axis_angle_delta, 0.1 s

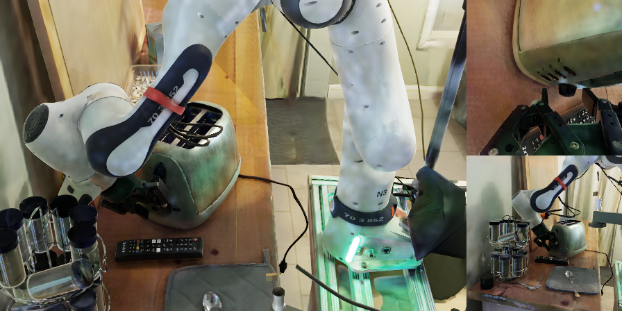R 434 85 62, -46 -33 -83, -89 11 45, 52. Camera 213 959 874, 6 -80 -60, -100 -7 0

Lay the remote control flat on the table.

position: 0.0 0.4 0.4; rotation: -0.09 0.81 -0.58 0.3; gripper: 5.2
